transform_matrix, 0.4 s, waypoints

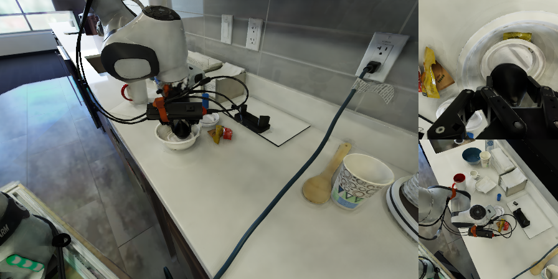R 462 -82 40, 21 12 -97, -54 84 -1, 49. Camera 71 -423 404, 67 40 -63, 51 -86 -1
matrix: -0.819 -0.536 0.206 0.462 -0.521 0.844 0.124 -0.082 -0.240 -0.006 -0.971 0.040; gripper: 0.049

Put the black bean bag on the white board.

matrix: -0.817 -0.539 0.205 0.461 -0.522 0.842 0.133 -0.079 -0.244 0.002 -0.970 0.052; gripper: 0.003
